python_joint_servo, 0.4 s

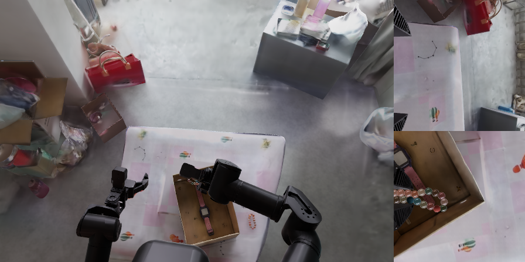R joints -63 -31 81 -104 -33 72 24, 444 -53 182, 16 23 -96, 97 -22 11, 19. L joints 12 9 1 -125 6 54 -5, 469 227 204, 80 -12 -58, -14 -99 2, 94. Camera 78 -49 1401, 45 2 -89, 8 -100 1
right.servo_j([-1.092, -0.541, 1.414, -1.807, -0.581, 1.249, 0.415])
right.gripper.move(0.019)
left.servo_j([0.216, 0.150, 0.016, -2.183, 0.101, 0.937, -0.092])
left.gripper.move(0.094)

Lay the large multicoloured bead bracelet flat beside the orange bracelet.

right.servo_j([-1.080, -0.571, 1.399, -1.828, -0.588, 1.253, 0.398])
right.gripper.move(0.000)
